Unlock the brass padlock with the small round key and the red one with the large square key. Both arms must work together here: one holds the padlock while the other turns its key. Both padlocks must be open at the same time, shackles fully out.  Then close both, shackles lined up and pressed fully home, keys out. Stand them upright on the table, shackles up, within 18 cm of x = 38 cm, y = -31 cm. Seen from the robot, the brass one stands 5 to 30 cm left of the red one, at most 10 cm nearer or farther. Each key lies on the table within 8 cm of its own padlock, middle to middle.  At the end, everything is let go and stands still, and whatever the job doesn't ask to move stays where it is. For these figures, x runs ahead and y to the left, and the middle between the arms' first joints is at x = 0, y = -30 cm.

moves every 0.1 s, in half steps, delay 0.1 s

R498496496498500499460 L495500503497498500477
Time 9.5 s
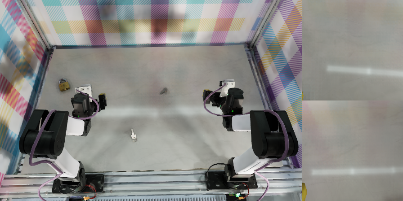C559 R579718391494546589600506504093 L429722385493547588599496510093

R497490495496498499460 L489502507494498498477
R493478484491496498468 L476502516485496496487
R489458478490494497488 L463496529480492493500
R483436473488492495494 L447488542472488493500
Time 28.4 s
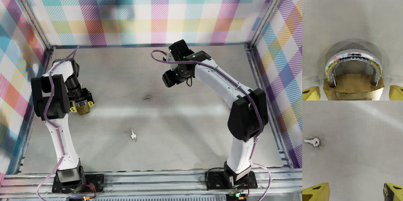C559 R524697391480591537586499550049 L419734373512596473593499538062

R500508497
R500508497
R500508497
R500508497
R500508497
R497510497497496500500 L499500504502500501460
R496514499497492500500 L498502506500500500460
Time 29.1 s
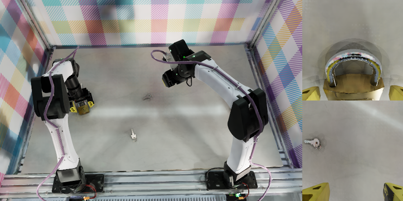C559 R524697392480591537586499550049 L419734373511596473593500538054

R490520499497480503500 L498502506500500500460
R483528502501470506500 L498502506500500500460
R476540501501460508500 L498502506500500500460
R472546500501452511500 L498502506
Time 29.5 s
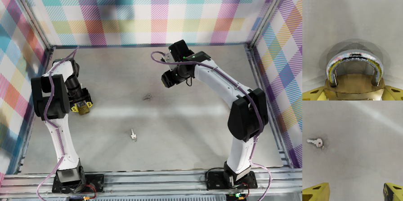C559 R522698391476590536582499557049 L419734373511596473593500538047

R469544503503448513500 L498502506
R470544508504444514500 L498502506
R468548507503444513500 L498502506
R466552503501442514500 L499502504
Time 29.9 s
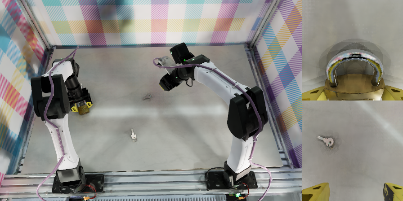C559 R518703392464588532567501574049 L419734373511596473593500538047

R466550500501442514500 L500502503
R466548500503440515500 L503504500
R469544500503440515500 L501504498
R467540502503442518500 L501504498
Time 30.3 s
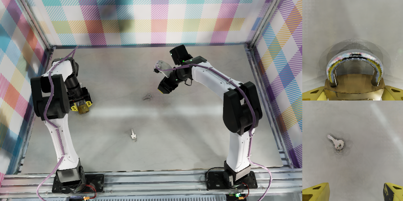C559 R513710392453586522545502589049 L419734374511596474592499538047

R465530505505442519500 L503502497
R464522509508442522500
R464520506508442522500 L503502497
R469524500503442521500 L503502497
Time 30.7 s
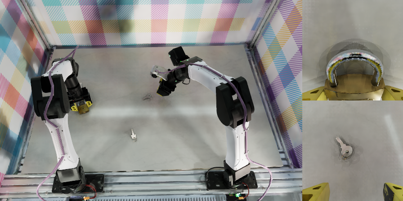C559 R509716394444582511520501598049 L419734374511596474592499538047

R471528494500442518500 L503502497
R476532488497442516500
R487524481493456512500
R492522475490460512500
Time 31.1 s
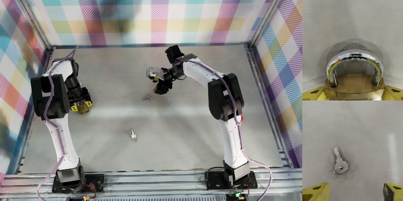C559 R502720397438578501494494600049 L419734374511596474592499538047

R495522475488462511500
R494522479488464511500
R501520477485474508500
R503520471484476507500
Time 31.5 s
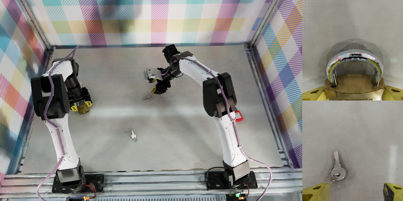C559 R500722397436576492477491597049 L419734374511596474592499538047

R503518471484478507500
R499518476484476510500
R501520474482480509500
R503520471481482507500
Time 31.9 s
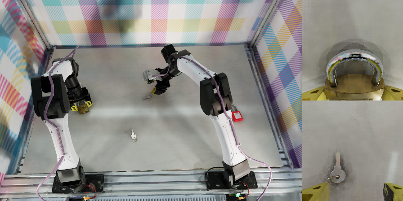C559 R498724397436575487468489594049 L419734374511596474592499538047

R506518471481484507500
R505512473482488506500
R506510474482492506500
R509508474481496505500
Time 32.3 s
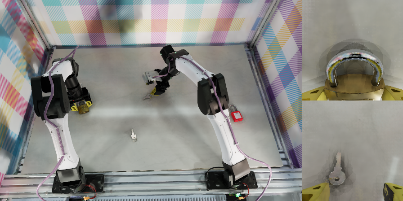C559 R498726397436575483461488591049 L419734374511596474592499538047

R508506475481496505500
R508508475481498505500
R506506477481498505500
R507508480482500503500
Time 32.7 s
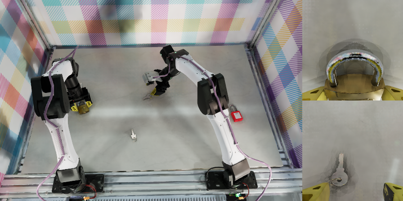C559 R498726396436574481460489591049 L419734374511596474592500538047

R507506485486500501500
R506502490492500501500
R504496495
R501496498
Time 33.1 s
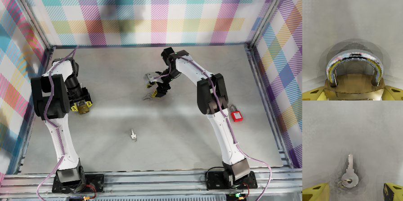C559 R499727394435572476460495592049 L419734374511596474592500538047

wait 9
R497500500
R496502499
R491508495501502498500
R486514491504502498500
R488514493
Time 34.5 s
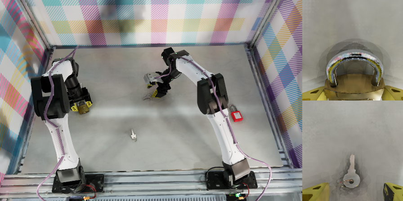C559 R499728393435572475460495592049 L419734374511596474592500538047

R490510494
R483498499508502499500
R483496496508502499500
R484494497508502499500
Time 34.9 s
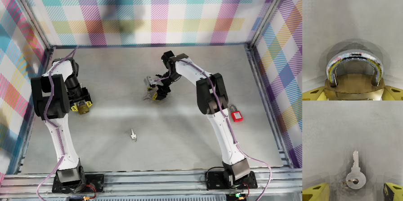C559 R499732392435572475461497592049 L419734374511596474592500538047

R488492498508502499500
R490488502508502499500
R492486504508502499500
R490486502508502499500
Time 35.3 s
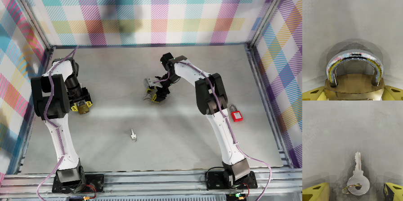C559 R498734392435572475461497592049 L419734374511596474592500538047

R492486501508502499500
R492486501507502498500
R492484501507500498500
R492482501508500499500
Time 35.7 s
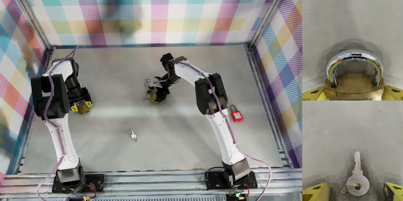C559 R498735392435572475461497592049 L419734374511596474592500538047

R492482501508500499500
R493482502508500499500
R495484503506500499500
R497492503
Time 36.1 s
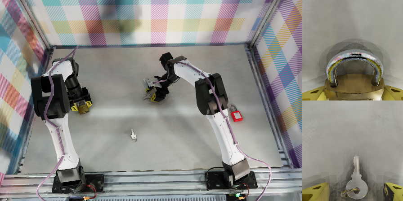C559 R497733392435572477461494592049 L419734374511596474592500538047

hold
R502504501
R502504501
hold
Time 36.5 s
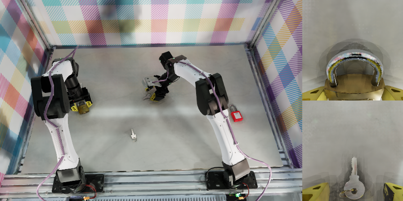C559 R497732392435573478461494592049 L419734374511596474592500538047

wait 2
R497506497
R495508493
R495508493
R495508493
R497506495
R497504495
